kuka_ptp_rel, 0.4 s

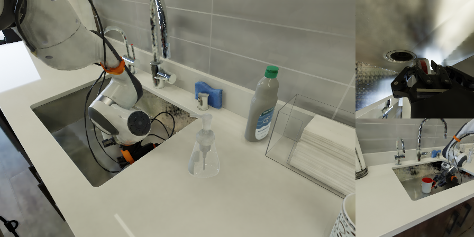R joints -6 42 9 -120 81 140 -149, 527 154 -135, 13 71 -69, -97 24 6, 43. Camera 221 -470 463, 58 53 -61, 65 -76 -4

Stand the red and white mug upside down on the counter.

PTP_REL {A1 0.24, A2 0.60, A3 0.19, A4 0.49, A5 0.23, A6 0.42, A7 0.09}
GRIP(33.6)
